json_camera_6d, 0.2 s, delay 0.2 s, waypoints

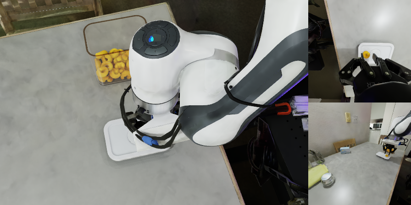R 2 61 801, 0 45 89, -97 21 -11, 41. Camera 819, 0 -44 -90
{"arm": {"position": [0.002, 0.061, 0.801], "rotation": [0.236, 0.869, -0.436, -0.972, 0.210, -0.107], "gripper": 0.041}}

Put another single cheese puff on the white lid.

{"arm": {"position": [-0.008, -0.015, 0.716], "rotation": [0.234, 0.869, -0.435, -0.972, 0.212, -0.101], "gripper": 0.040}}
